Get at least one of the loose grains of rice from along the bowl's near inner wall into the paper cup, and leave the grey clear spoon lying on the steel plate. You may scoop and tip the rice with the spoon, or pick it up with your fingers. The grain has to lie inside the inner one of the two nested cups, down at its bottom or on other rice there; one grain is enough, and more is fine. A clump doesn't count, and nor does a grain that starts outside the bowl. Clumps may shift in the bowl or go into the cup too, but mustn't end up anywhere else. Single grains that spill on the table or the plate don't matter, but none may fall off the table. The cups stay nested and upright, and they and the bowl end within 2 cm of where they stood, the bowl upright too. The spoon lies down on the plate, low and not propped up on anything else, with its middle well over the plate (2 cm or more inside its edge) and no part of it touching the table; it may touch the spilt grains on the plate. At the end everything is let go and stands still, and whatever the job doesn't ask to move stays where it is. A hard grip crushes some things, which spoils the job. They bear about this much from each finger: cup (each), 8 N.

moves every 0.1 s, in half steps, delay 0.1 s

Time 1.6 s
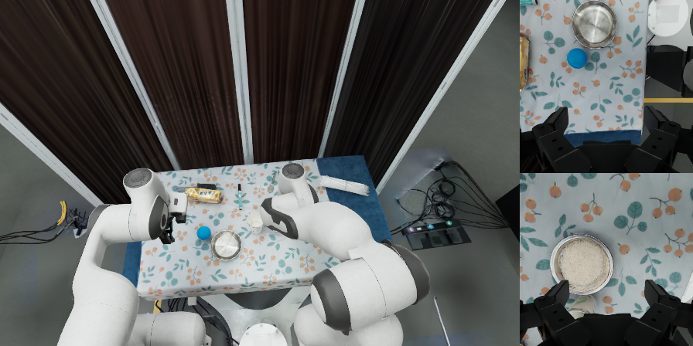C557 R522774375500600502534501406085e548646280 L421739347500600500507500400085e429654228

R487548513
R489542511
R489538509
R491528507
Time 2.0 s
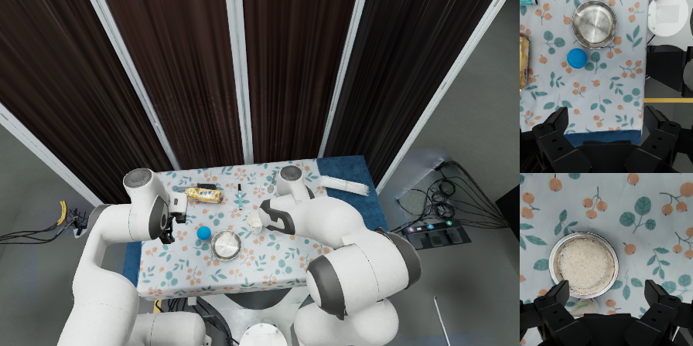C557 R520780377500600502534502406085e547646286 L421739347500600500507500400085e429654228

R494526505
R494526505
R494528505
R496532504
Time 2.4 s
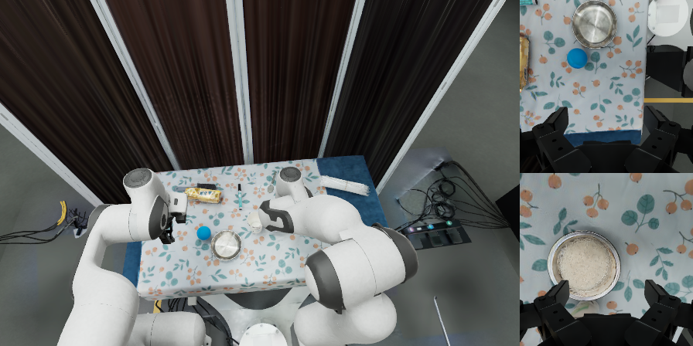C557 R520782377499600501535502406085e546647289 L421739347500600500507500400085e429654228

R496528504
R496522504
R496516502
R496512504
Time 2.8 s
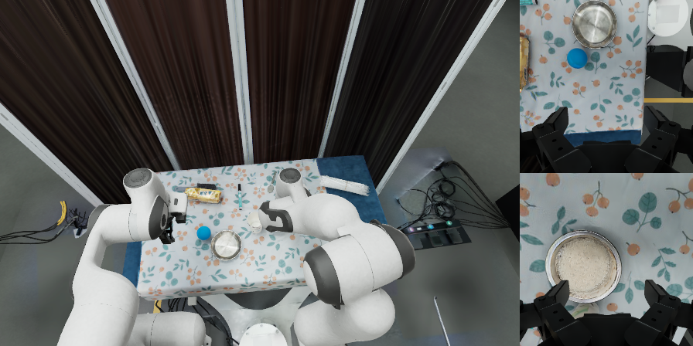C557 R520785377499600501535501406085e546647291 L421739347500600500507500400085e429654228

R496510504
R498510504
R498510502
R500510502
R500506502
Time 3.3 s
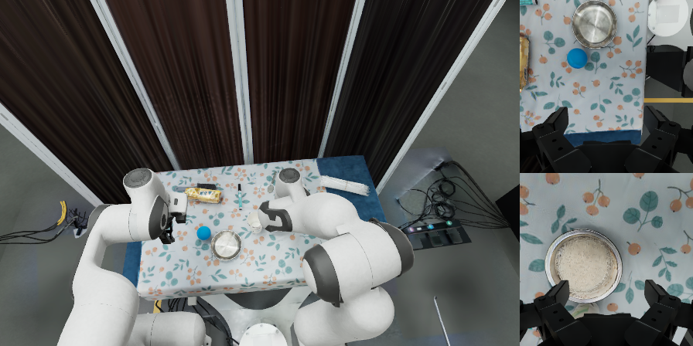C557 R519786378499600501535501406085e546647292 L421739347500600500507500400085e429654228

hold
hold
hold
hold
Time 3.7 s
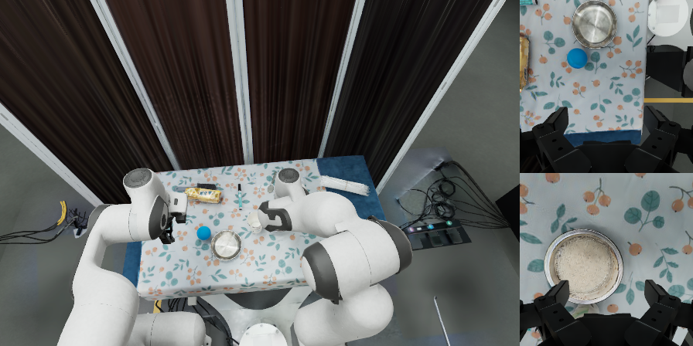C557 R519786378500600500536501407085e545648293 L421739347500600500507500400085e429654228

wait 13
R500516500500502500460
R500534500500502500460
R498550502500502500460
R498566502498502500460
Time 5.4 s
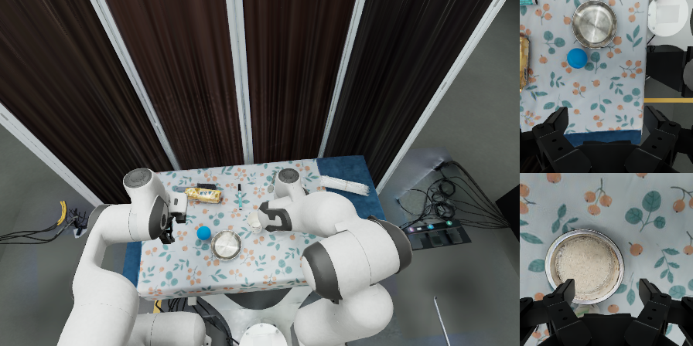C557 R519787378500600501536501407068e545648294 L421739347500600500507500400085e429654228

R498574504498502500460
R498574504498502500460
R498560506498502500460
R498552506498502500463
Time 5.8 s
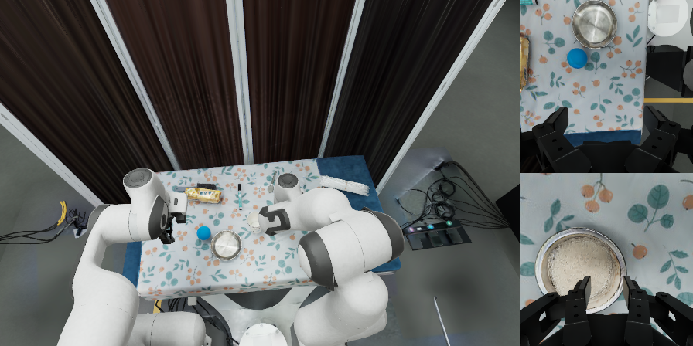C557 R519795378500600501536501407033e544650300 L421739347500600500507500400085e429654228

R499544508500504500472
R499538510500504500480
R499534508500504500489
R501534508
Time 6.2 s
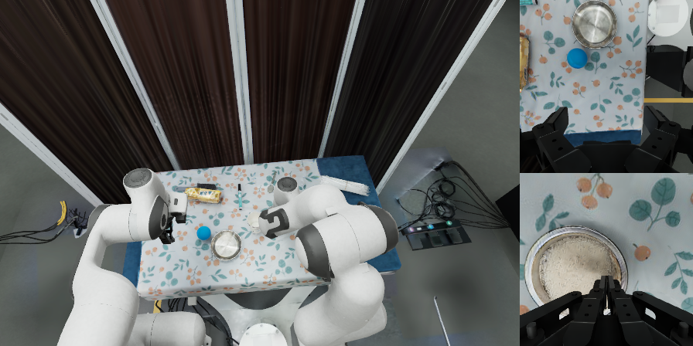C557 R518800377499600500536501407002e543651305 L421739347500600500507500400085e429654228

R501530508
R501528508
R503528508
R503526510
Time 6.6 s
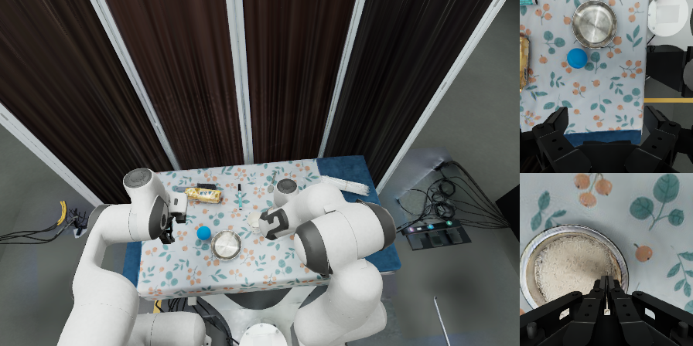C557 R518802377499600500536501407001e543652307 L421739347500600500507500400085e429654228

R503526510
R503522510
R503520510
R503516510
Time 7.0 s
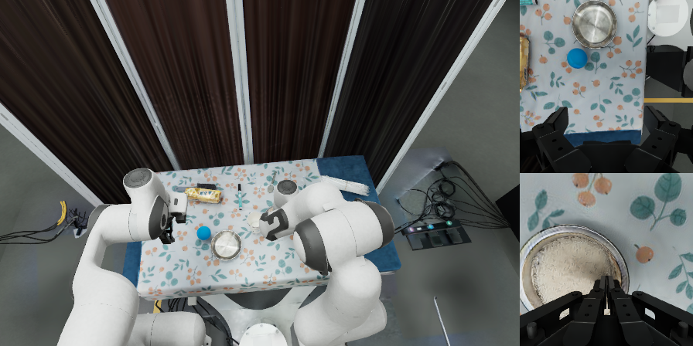C557 R518804377499600500536501407001e542653308 L421739347500600500507500400085e429654228

R503514510
R501514510
R501514510
R501514508
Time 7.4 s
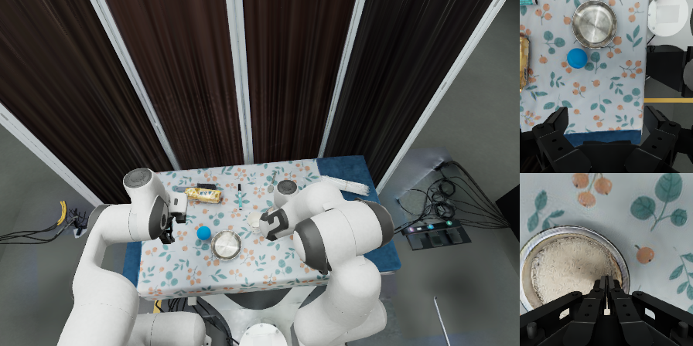C557 R519804377499600500536501407001e542653309 L421739347500600500507500400085e429654228

R500512506
R500508504
R498506500
R498506498
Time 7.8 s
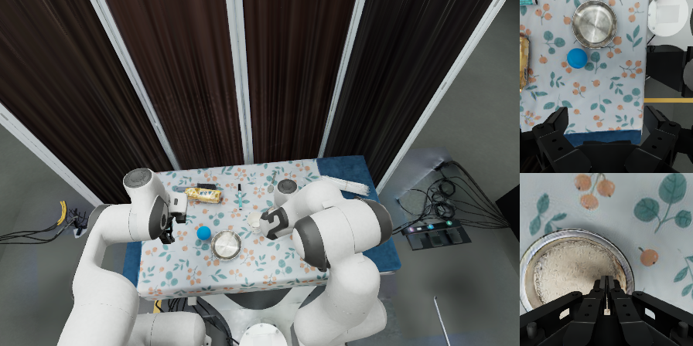C557 R519805379499600501535501406001e542654310 L421739347500600500507500400085e429654228

R498506496
R498506496
R498506498
R500504502
R498504506
R495504508
R495504510
R493504509
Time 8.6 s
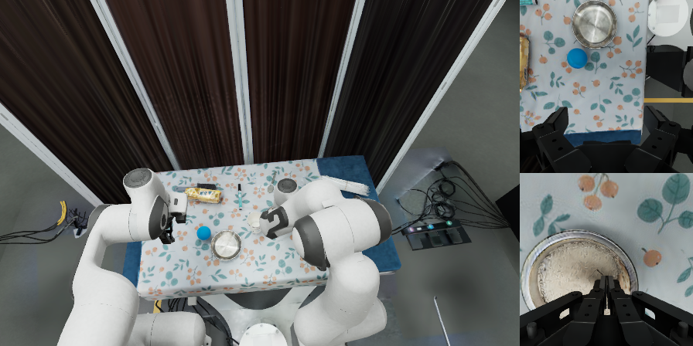C557 R519805380499600501535501406001e542654311 L421739347500600500507500400085e429654228

R493504509
R493506509
R496504506
R496502502
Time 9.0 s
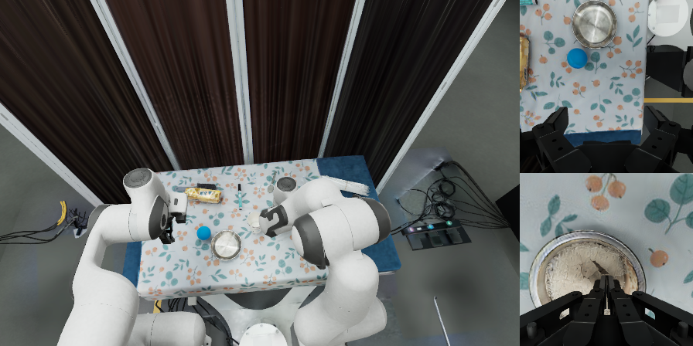C557 R518805382499600502535502406001e542655312 L421739347500600500507500400085e429654228

R496494498
R498484494
R498476494
R499468492
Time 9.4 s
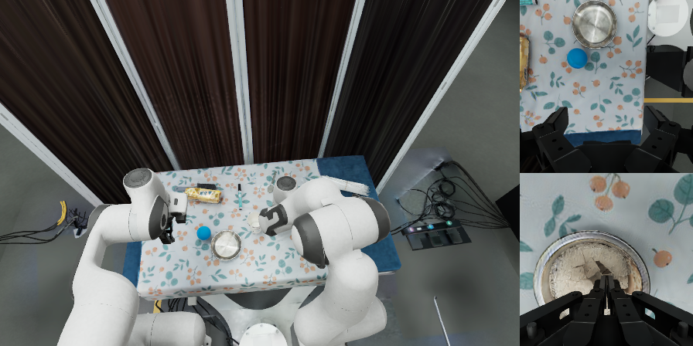C557 R518805383499600502535502406001e542655312 L421739347500600500507500400085e429654228

R501468490496498498523
R501470486496498498523
R503470482496498498519
R506472480496498498511
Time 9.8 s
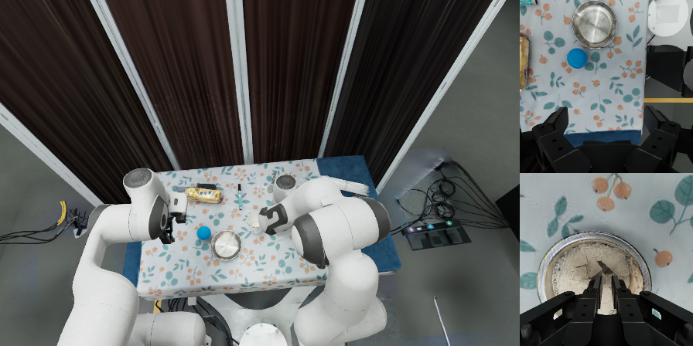C557 R518804384499600502535502406017e542655312 L421739347500600500507500400085e429654228

R506472480
R506474480
R504474480
R504474480
R504474480
R504474480
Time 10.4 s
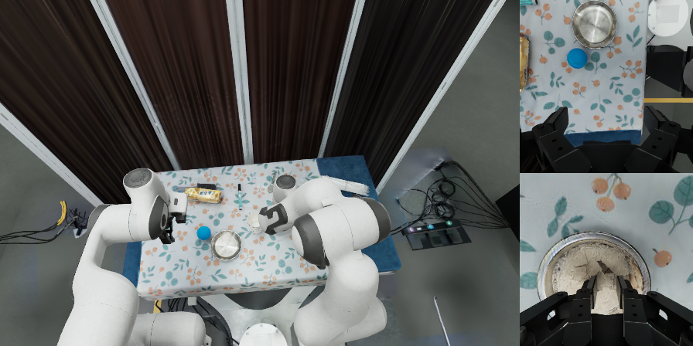C557 R518804383499600501535502406024e542654311 L421739347500600500507500400085e429654228

R503476482
R503482486
R501490488
R500498494
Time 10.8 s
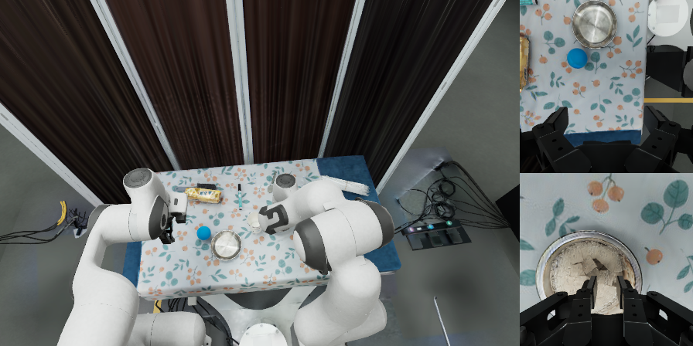C557 R518800382500600501535500406024e542653308 L421739347500600500507500400085e429654228

hold
R500504502
R498504504
R498504504
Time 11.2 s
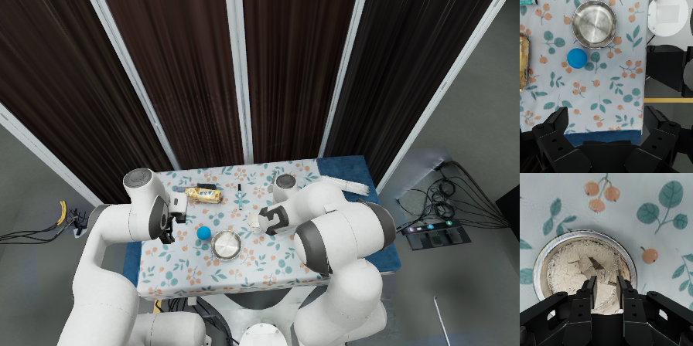C557 R518800380500600500536500407024e543652307 L421739347500600500507500400085e429654228

R498504504
R498504504
R498504504
R498504504
R498504504
R498504504
R498504504
R498504504
R498502506
R498500506
R500500504
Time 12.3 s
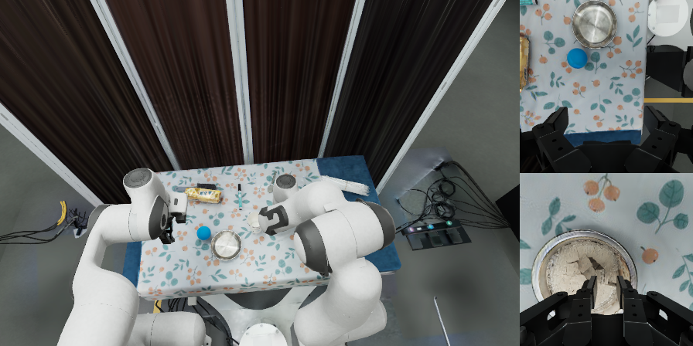C557 R518800381500600500536500407024e542653307 L421739347500600500507500400085e429654228

hold
hold
hold
R500506504500502500493
R500512506500502500493
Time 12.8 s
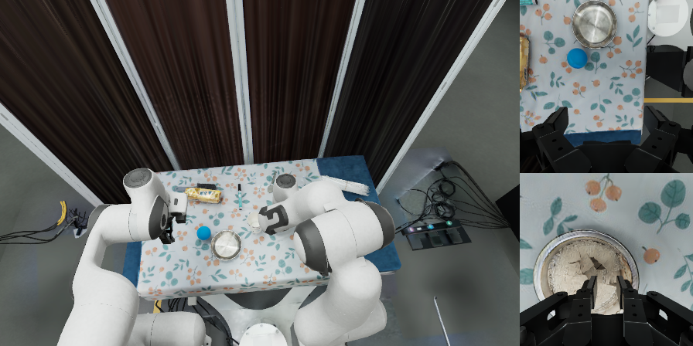C557 R518800381500600500536500407022e542653308 L421739347500600500507500400085e429654228

R499518508
R501522508
R501518508
R502516506
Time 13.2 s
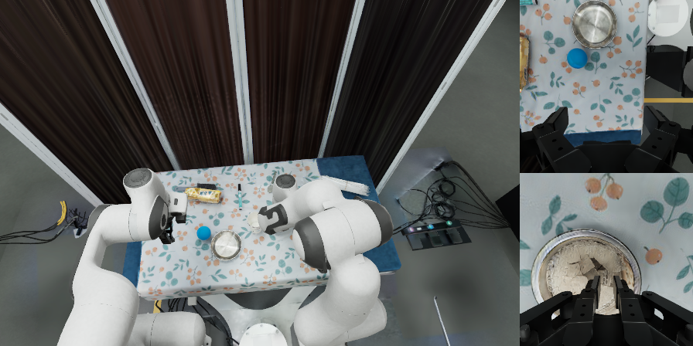C557 R518802381500600499536499407017e542654310 L421739347500600500507500400085e429654228

R504514506
R504512506
R504510506
R504510506
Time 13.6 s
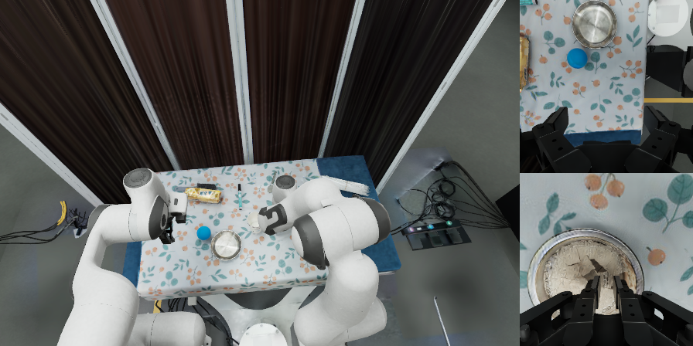C557 R518804381500600499536499407017e542655311 L421739347500600500507500400085e429654228

R504508506
R504506504
R506504504
R506504504
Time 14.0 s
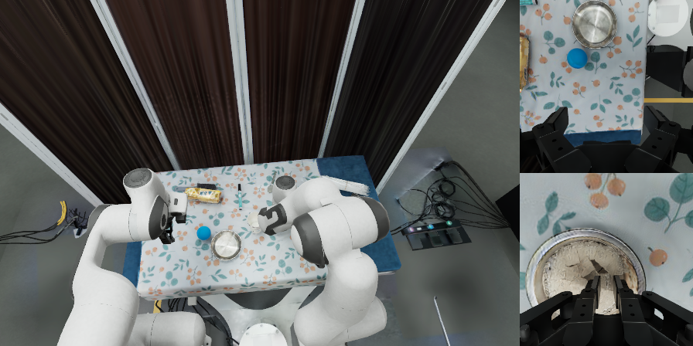C557 R518805381500600499535499407017e541655312 L421739347500600500507500400085e429654228

R506502504
R504502504
R504502502
hold
hold
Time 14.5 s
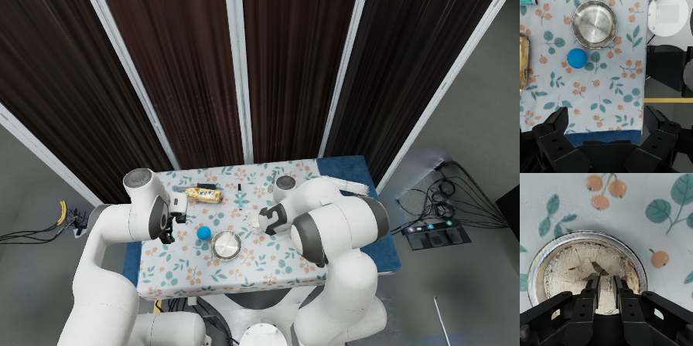C557 R518806382500600500535500406017e542655313 L421739347500600500507500400085e429654228

hold
hold
hold
hold
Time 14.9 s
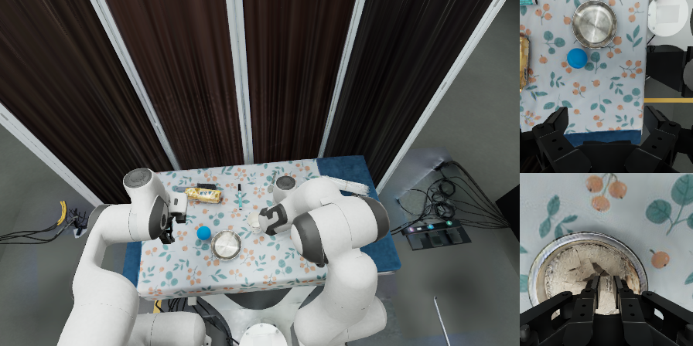C557 R518806382500600500535500406017e542655313 L421739347500600500507500400085e429654228

hold
R500500498500498500484
R500500498500498500484
R500502498500498500487
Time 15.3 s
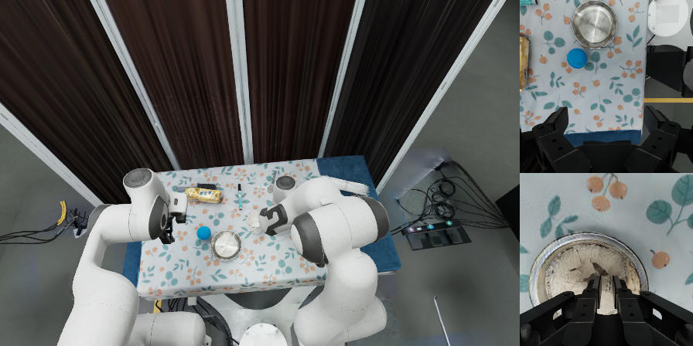C557 R518805382500600500535500406009e542655313 L421739347500600500507500400085e429654228

R500504496500500500495
R500504496500500500495
R500504496500500500495
R500504496
R500504496
R500504496
R500504496
R500494496
R500484496
R500458496
R500434496
R493398493
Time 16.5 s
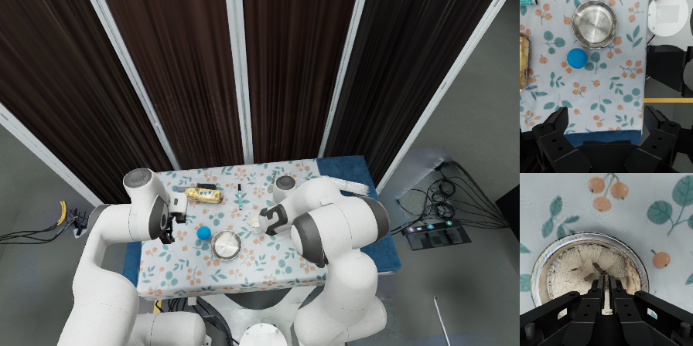C557 R518805383500600501535501406005e542655311 L421739347500600500507500400085e429654228

R485370491
R453382486
R425404482
R417436479
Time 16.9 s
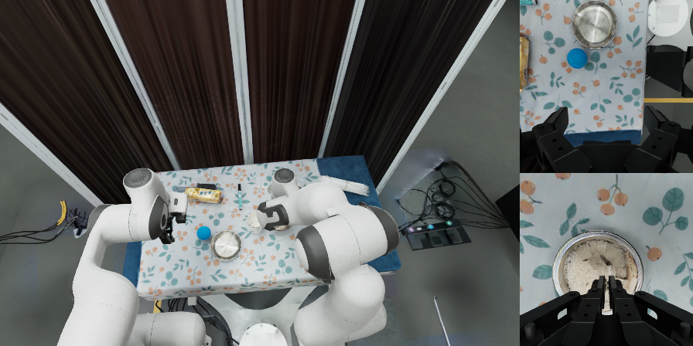C557 R516792384501600502536502407005e543651303 L421739347500600500507500400085e429654228

R409462479494502504495
R413476483494502504495
R421482488494504504495
R438486493494504502495
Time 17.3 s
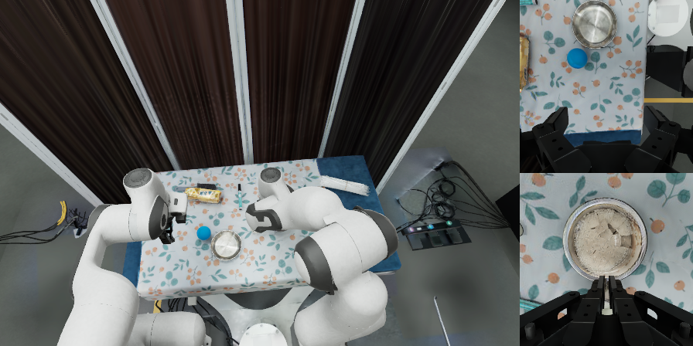C557 R504787382501600503537503407005e541650299 L421739347500600500507500400085e429654228

R446488496492504501495
R452490496492502501495
R454490498494502502495
R458490497494502502495
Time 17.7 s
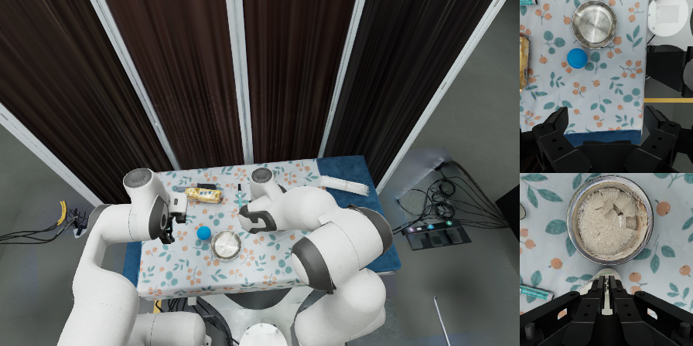C557 R497787381500600503536503407005e540650300 L421739347500600500507500400085e429654228

R462488497494502502495
R470488496494502500495
R472486496494502500495
R472486496494502500495
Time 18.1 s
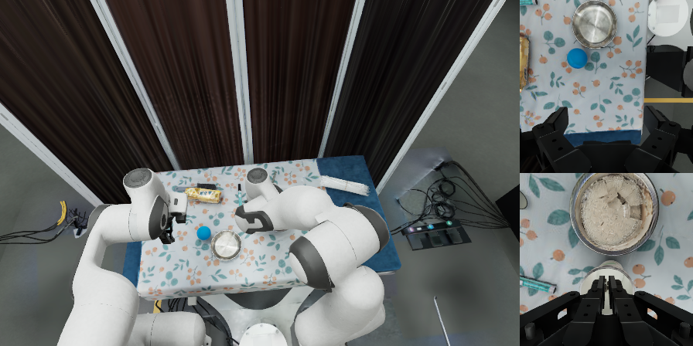C557 R493787381500600503536503407005e538651301 L421739347500600500507500400085e429654228

R470486498494502500495
R474488498494502500495
R478488496494502500495
R484488497494502500495
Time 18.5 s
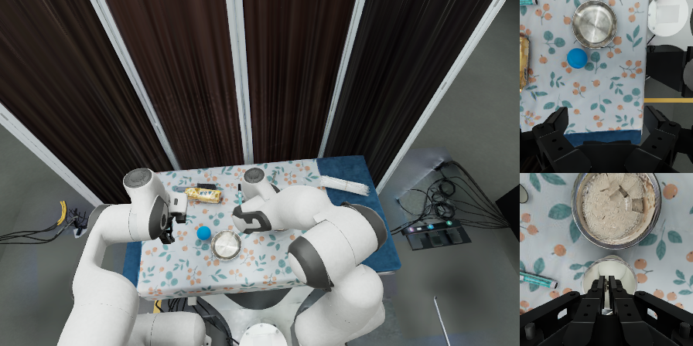C557 R491787381499600503536503407005e538651302 L421739347500600500507500400085e429654228

R488488497
R490486497
R490486497
R490488497
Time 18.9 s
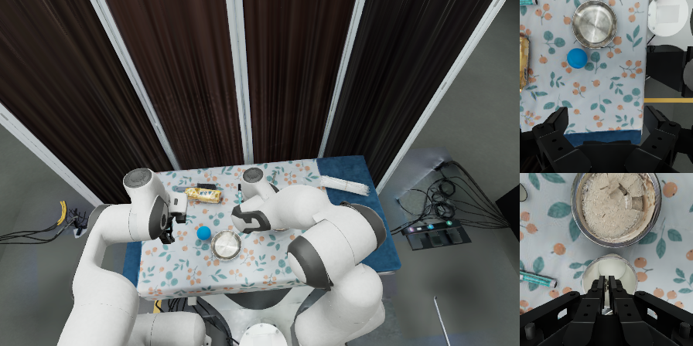C557 R490787381500600502536502407005e538651302 L421739347500600500507500400085e429654228

R492490497
R498494498
hold
R504500498
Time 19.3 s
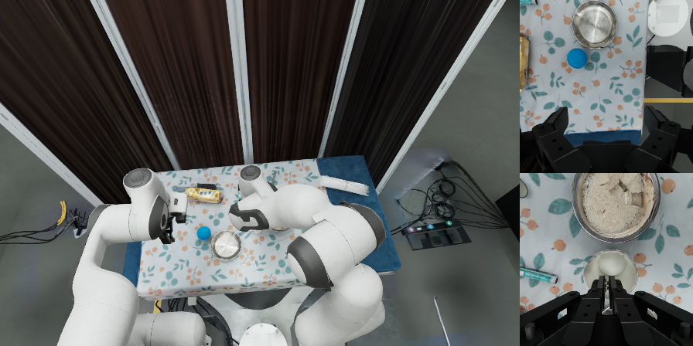C557 R488786380500600500535500406005e537651302 L421739347500600500507500400085e429654228

hold
hold
hold
hold
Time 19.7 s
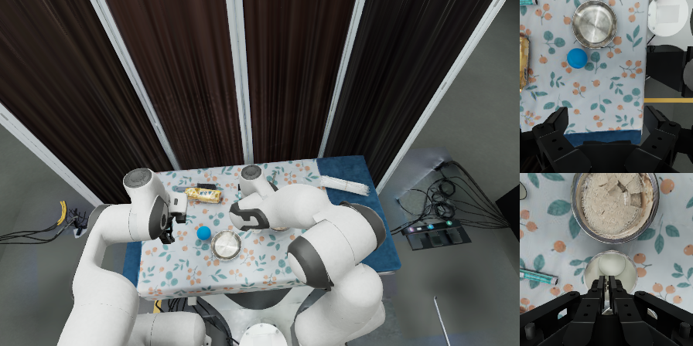C557 R489786380500600500535500406005e538651302 L421739347500600500507500400085e429654228

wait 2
R502514494
R505524490
R503528490
R500532494
R498532502
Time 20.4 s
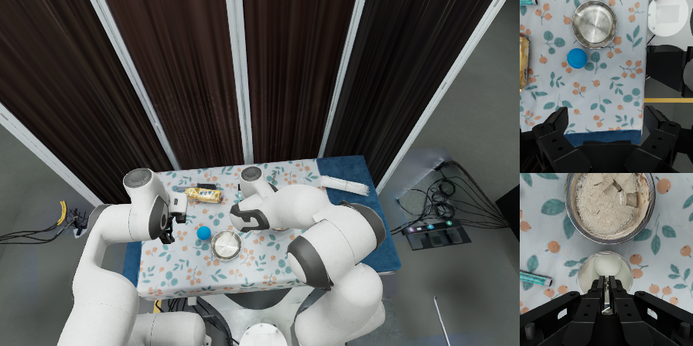C557 R489788379500600499535498406005e537651302 L421739347500600500507500400085e429654228

R496532506
R495532508
R495526508
R497526508
